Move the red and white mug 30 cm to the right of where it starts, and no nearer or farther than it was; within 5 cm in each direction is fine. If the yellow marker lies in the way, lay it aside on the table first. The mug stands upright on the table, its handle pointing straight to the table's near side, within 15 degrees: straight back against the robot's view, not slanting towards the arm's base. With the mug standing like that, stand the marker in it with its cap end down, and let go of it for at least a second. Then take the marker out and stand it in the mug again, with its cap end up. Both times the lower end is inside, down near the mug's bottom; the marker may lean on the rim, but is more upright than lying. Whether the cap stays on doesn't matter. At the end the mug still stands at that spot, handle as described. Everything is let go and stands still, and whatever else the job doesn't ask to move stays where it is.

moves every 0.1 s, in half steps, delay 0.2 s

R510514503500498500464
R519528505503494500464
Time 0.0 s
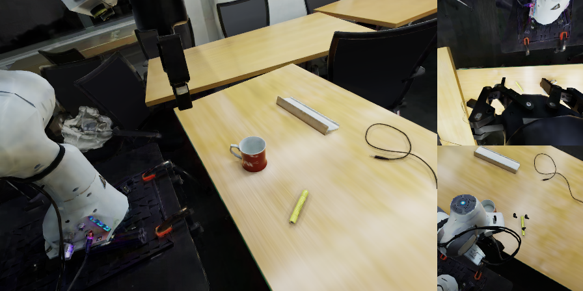C541 R478553338498597478473521594088e362472330

R540562510504488502467
R557588515507480502477
R573616517508476504486
R583632519509472505500
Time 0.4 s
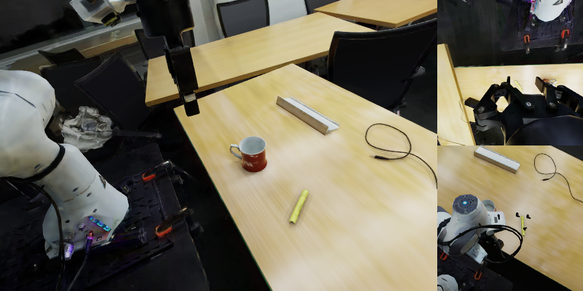C541 R482559339499598479469519593056e367470330

R590642519508470507500
R596644520508468507500
R597646519506468505500
R600644519506468505500
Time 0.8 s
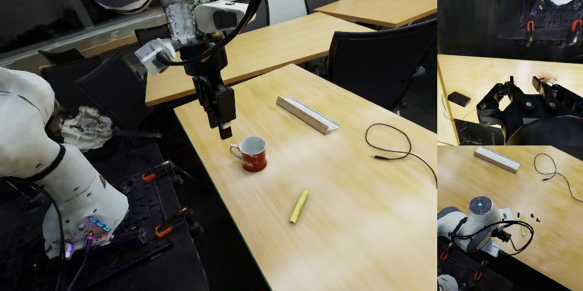C541 R494579343501599485456514589052e385465333

R604640521506468505500
R608640523508470507500
R612642525509470505500
R614646524509470505500
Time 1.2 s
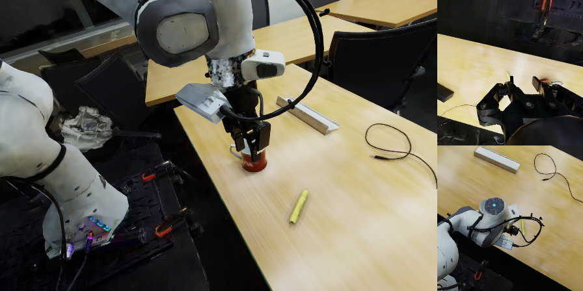C541 R506599346502599489442510581052e410465339

R614648524509470505500
R612650525509470505500
R614650526509470505500
R615650525511470504500
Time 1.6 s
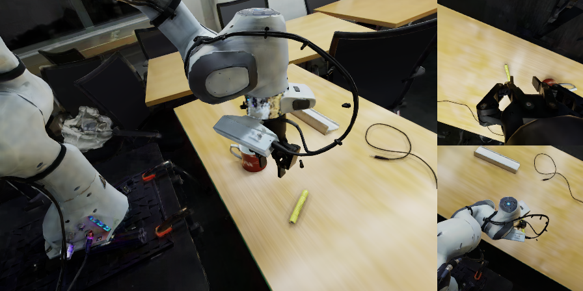C541 R519620349501600494430505572052e435474345

R603632522510474503500
R590612519510478503500
R572584515508484501500
R559560515507488500500
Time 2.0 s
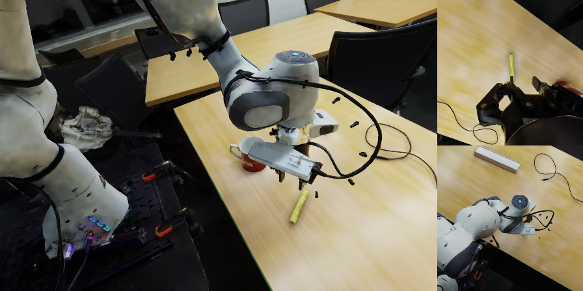C541 R530637352499600497422501562052e452486348

R543534510507492500500
R529518508506496498500
R519506505
R514500505
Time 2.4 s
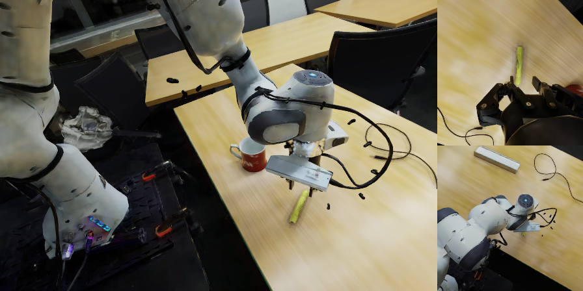C541 R537647353498600498418500557052e461495347

R510500507
R509500505
R508500504
R506502501
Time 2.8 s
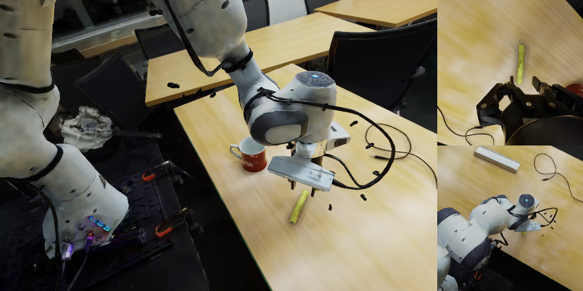C541 R538647354499600500418499557052e461495347

hold
hold
hold
hold
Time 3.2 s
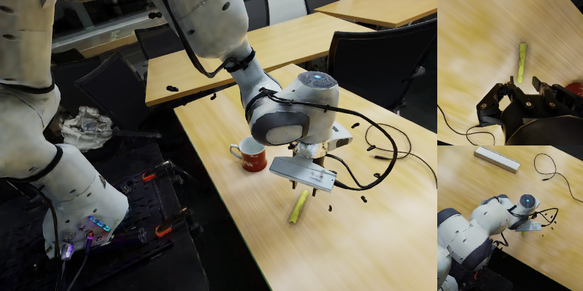C541 R539647354499600501418499557052e462496346

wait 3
R496516498
R494532495
R491542495
R494536495
R495532494
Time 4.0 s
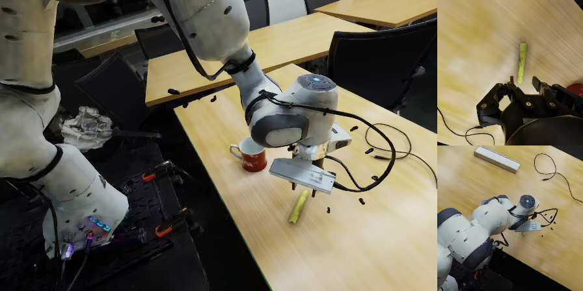C541 R538650354499600501418499557052e463497346

R499526496
R499522496
R499520496
R498520497
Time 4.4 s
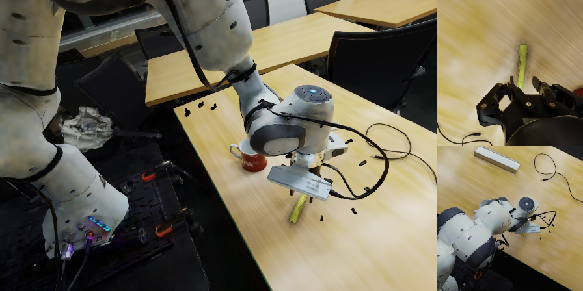C541 R537655353499600500418499557052e465500346

R499520498
R499520498
R500514497
R502510499
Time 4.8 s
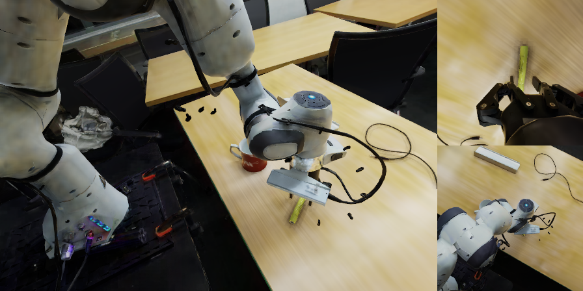C541 R537657352499600500418499557052e466502346

R502504499
hold
hold
hold
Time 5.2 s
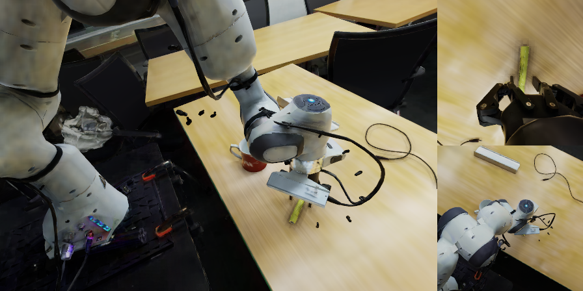C541 R537659352499600500418499557052e467503346

R500500500500500500460
R499500498500500500460
R499500498500500500460
R500500500500500500461
R500500500500500500470
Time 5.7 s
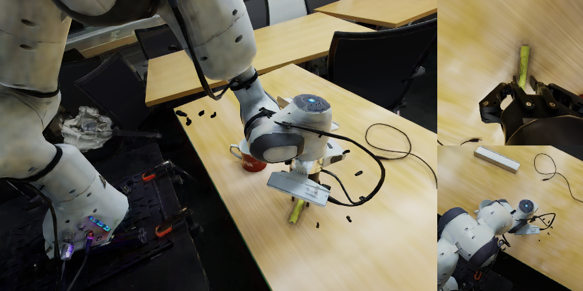C541 R537659352499600501418499557034e467503346

R500500500500500500480
R500500500500500500484
R500500500500500500484
R500472507500502500484
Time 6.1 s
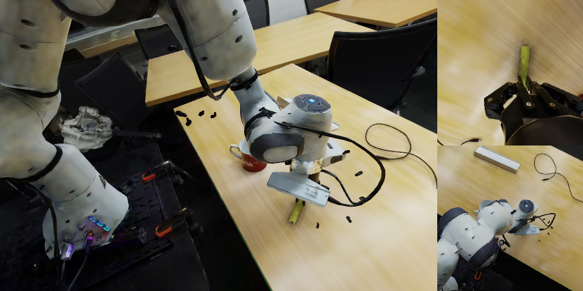C541 R537658352499600501418499557016e466502346

R504442515
R516442561500508500490
R525446605500512503490
R530462644498516504490
R533476664496518505490
R536492662496520505490
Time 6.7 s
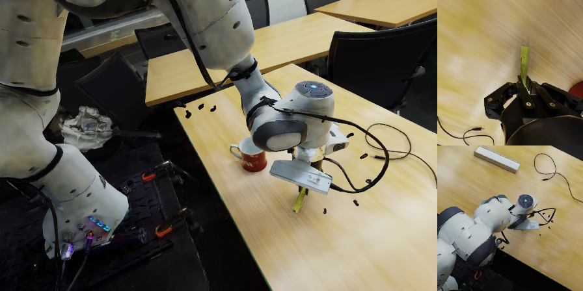C541 R541653361501600502419499559015e465501349

R539504649495520504490
R533530596495518504490
R525550552495514504490
R517552512495510504490
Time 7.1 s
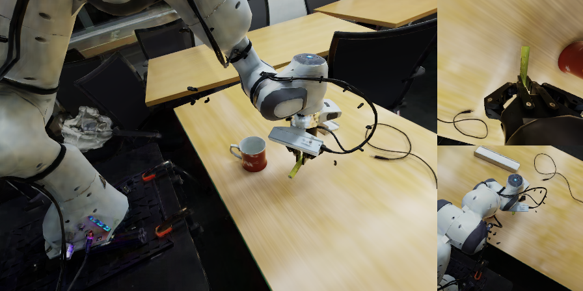C541 R546650389500600503424498565015e465505360

R512546493494508502490
R508530491496506501490
R508518497496506501490
R507506500497506500490
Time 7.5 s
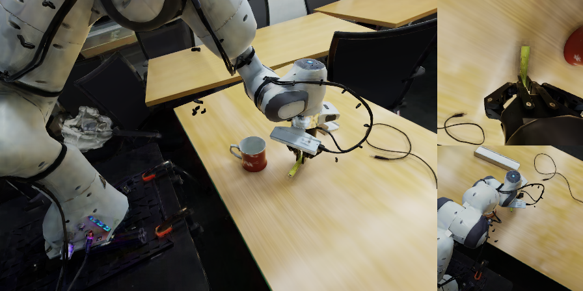C541 R547658390499600502425498566015e467511363

R507502500
R504500499
hold
hold
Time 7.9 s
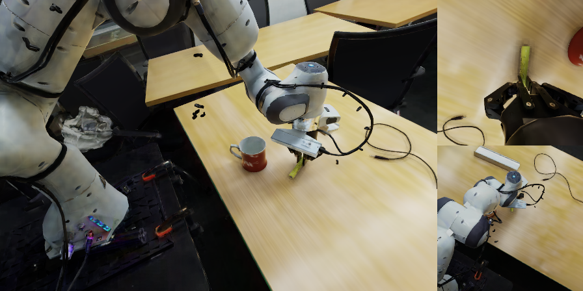C541 R548658391499600502425498566015e468512363

hold
hold
hold
hold
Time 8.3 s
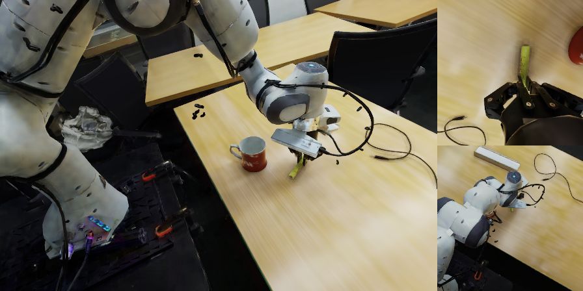C541 R548658390499600502426498568015e468512364

R498498501498500501527
R497498500498500501527
R498498497498500501526
R498498497500500503518
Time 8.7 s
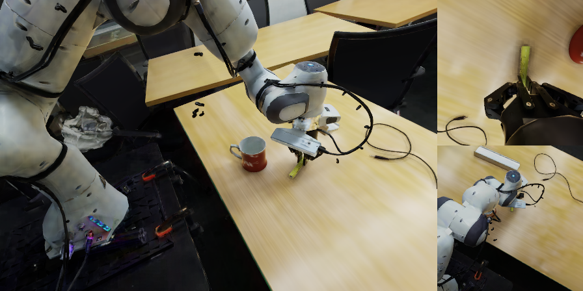C541 R548658391500600501427499568024e467512365

R498472497500498503509
R499444498
R497398500
R494358499
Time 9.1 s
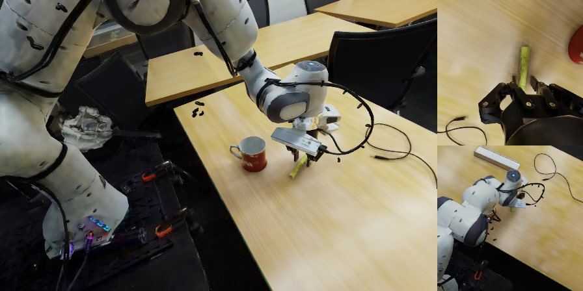C541 R548658390499600500427499568042e467511365

R478336501500504500500
R457330503497510500500
R403378519493532498500
R361428536489550496500
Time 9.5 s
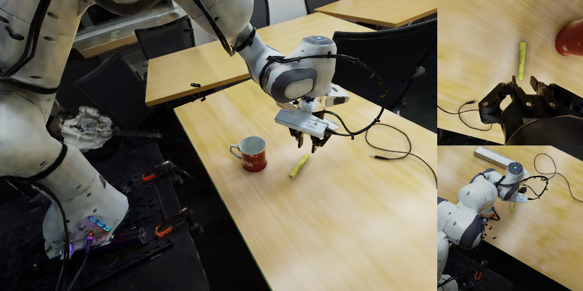C541 R551638392499600501428499570042e461501364

R328470549486562495500
R319490553484566492500
R327492550484568489500
R334488544484568489500
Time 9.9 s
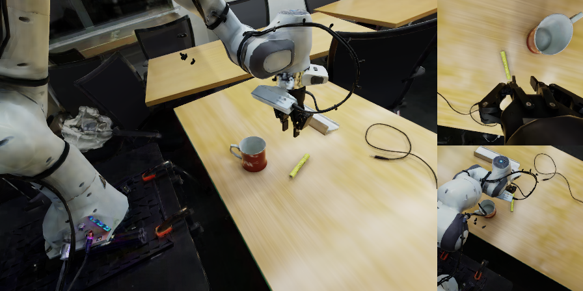C541 R533630402499600496452503588042e449490369

R362484530487558490500
R388482518490548490500
R430484501494528492500
R462486486498514494500
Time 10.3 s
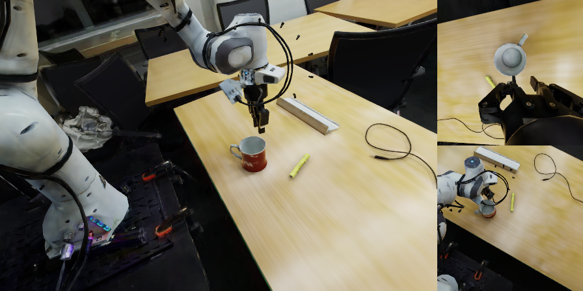C541 R513630410499599489480511597042e438485377

R483488478499504496500
R492488476
R493490480
R491490485
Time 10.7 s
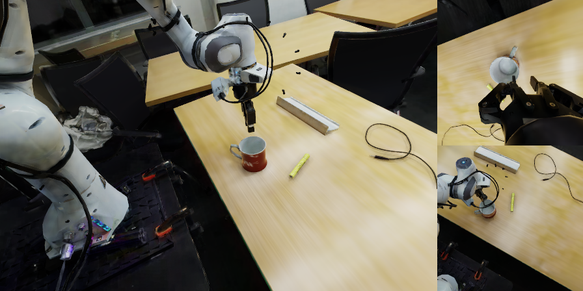C541 R508630411499599487490513599042e434483378

R491492489
R492492493
R498496497
R500498500
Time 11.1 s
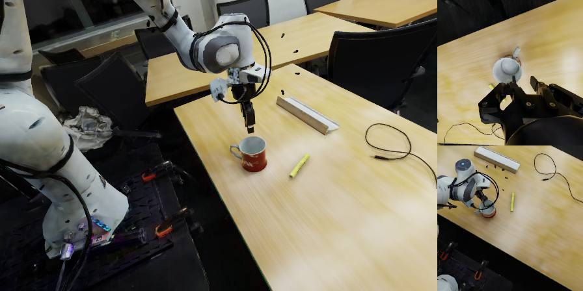C541 R507629409501599487489513599042e433482376

hold
R501504504
R501504504
R501504504
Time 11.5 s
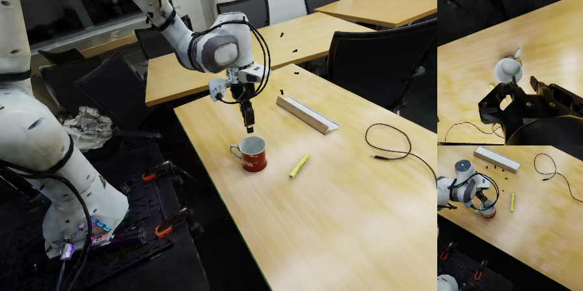C541 R506628409501599487489513599042e433481375

R501504502
R503502500
R503502500
R503502500
R503502500
R503502500
R503502500
R503502500
R503502500
R503502500
R503502500
R502524499
R502540499
R500550497
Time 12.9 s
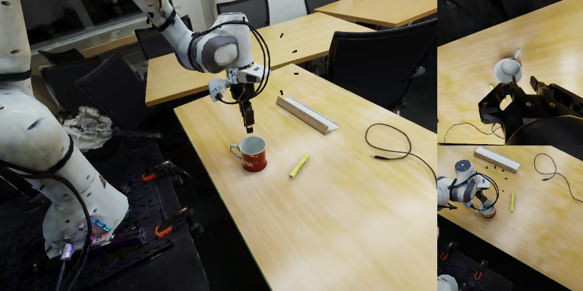C541 R506628409501599487489513599042e433482376

R502540499
R501536502
R502528503
R501524504
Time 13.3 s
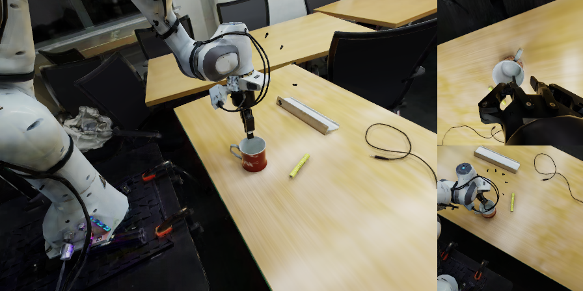C541 R506635408501599486489514598042e436484378

R501522504
R501522504
R501522504
R501522504
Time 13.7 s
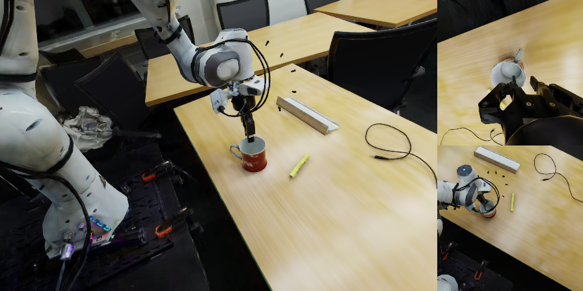C541 R506638408502599486488514598042e437486379

R501518504
R501512504
R501506504
R500502507
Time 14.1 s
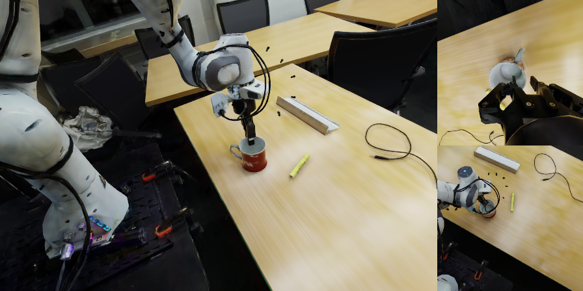C541 R506641407502599486488514598042e439488380

R500500507
R499500506
hold
hold
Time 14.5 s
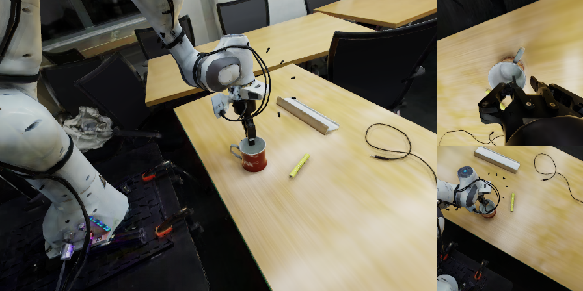C541 R506641408502599487489513598042e439488381

hold
hold
hold
R500500500500498500460
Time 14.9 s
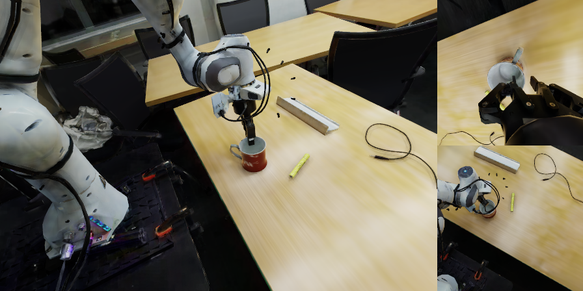C541 R506641408501599487490513599042e439488381

R500500500500498500460
R500500500500498500461
R500500500500500500470
R500500500500500500480
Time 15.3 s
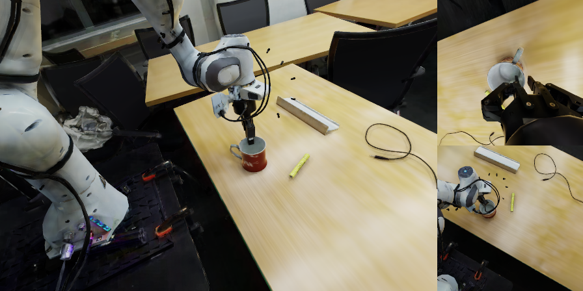C541 R506641408501599487489513599020e439488381

R500500500500500500490
R500500500500500500495
R500500500500500500495
R504472489500498500495
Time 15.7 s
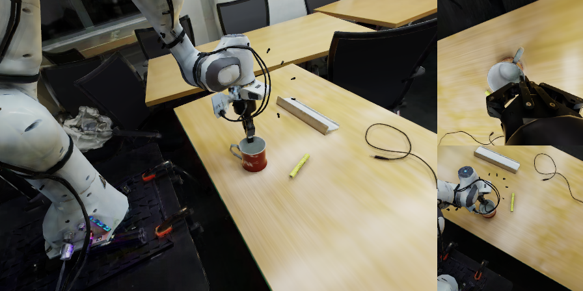C541 R506641408501599487489513599005e439488380

R509446478500494500495
R522442433500480500495
R535444388500468500495
R539452347497460500495
R542460329499456498495
R540466328499452498495
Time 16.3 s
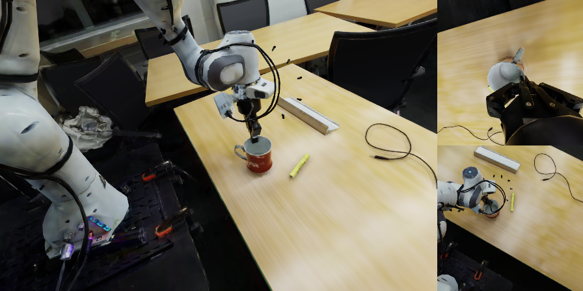C541 R512637398502599488477512597005e441486375

R537470335499450498495
R536470344499450498495
R535472352500450497495
R537472358500450497495
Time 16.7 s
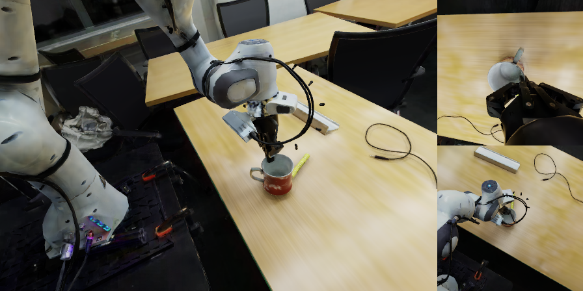C541 R520637375504599488459513590005e445484364

R539472357500450497495
R539478364500452497495
R540482371500454497495
R531500413500466497495
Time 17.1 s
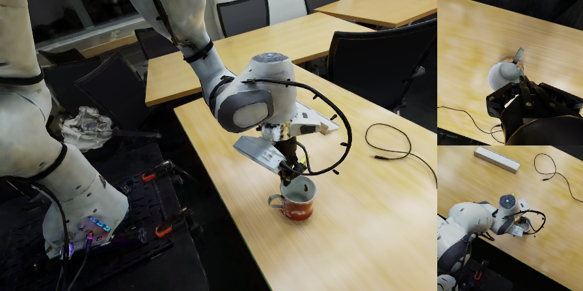C541 R527636348507599490437512577005e450484351

R525516451498478497495
R516524488498486497495
R512526509498490497495
R513518513499492498495
